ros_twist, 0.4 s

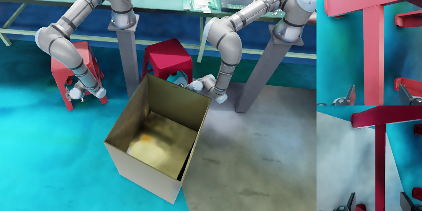R -79 77 236, 41 29 -87, 74 44 50, 66. L -126 868 194, 59 24 -77, 72 27 64, 66. Camera -1091 153 1555, 56 5 -83, 11 -99 1

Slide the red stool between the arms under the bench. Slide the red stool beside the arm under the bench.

right_twist: {linear: {x: 0.010, y: 0.038, z: -0.034}, angular: {x: 0.02, y: -0.06, z: -0.02}}
right_gripper: {position: 0.067}
left_twist: {linear: {x: 0.007, y: 0.008, z: -0.010}, angular: {x: -0.02, y: 0.05, z: 0.01}}
left_gripper: {position: 0.067}
